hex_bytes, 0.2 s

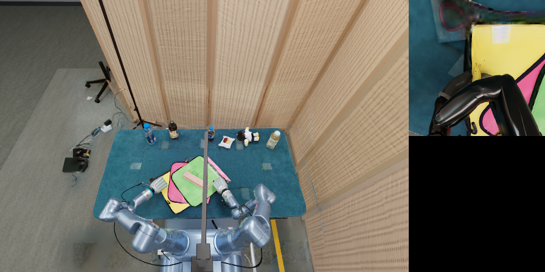R 138 1402 502, 0 100 0, -63 0 78, 75, tips -34 87 122, -44 148 134, -48 85 91, -60 85 75, -70 83 58. L -287 1404 502, 0 100 0, 81 0 58, 8, tips 26 98 107, 50 109 129, 49 82 88, 57 80 67, 73 82 57. Camera 1418, 1 83 55, 100 -1 0

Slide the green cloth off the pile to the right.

80280082380080080034E800800800800800800800800800800800800800800800800800800800800800FFF800800800800800800800800800800800800800800800
